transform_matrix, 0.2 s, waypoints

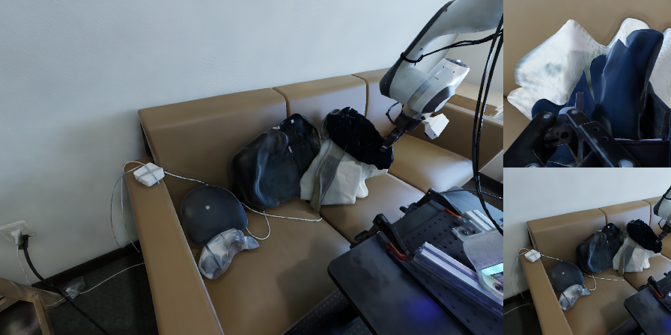R 436 -271 293, 14 -5 -99, -24 97 -9, 63. Camera 96 576 760, 64 -38 -67, -46 -89 6
matrix: -0.961 -0.236 0.143 0.436 -0.246 0.968 -0.055 -0.271 -0.126 -0.088 -0.988 0.293; gripper: 0.063

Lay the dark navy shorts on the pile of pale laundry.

matrix: -0.956 -0.254 0.149 0.441 -0.263 0.964 -0.043 -0.264 -0.133 -0.080 -0.988 0.294; gripper: 0.077
